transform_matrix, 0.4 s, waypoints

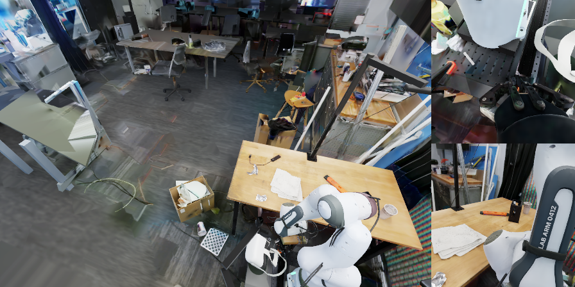R 122 111 -106, -51 -19 -84, -35 94 1, 19. Camera -365 410 1286, 66 22 -72, 32 -95 0
matrix: -0.782 -0.353 -0.514 0.122 -0.298 0.936 -0.188 0.111 0.548 0.006 -0.837 -0.106; gripper: 0.019

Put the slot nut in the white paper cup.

matrix: -0.783 -0.354 -0.512 0.120 -0.299 0.935 -0.191 0.111 0.546 0.004 -0.838 -0.109
